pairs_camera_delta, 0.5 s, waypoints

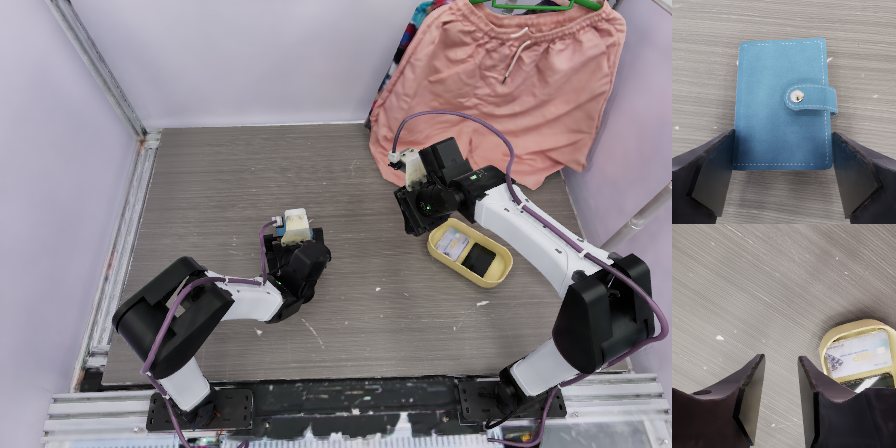R 164 0 873, -32 10 94, 82 -47 33, 29. L -95 54 963, -15 -56 82, 99 -13 9, 75. Camera 904, -1 -49 -87

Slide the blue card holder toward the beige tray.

R: position x=-20 y=+15 z=+1 rotation rx=-5.3 ry=-0.4 rz=-19.9 grip=-1 | L: position x=+61 y=+35 z=-21 rotation rx=+0.3 ry=+8.9 rz=+13.8 grip=-14
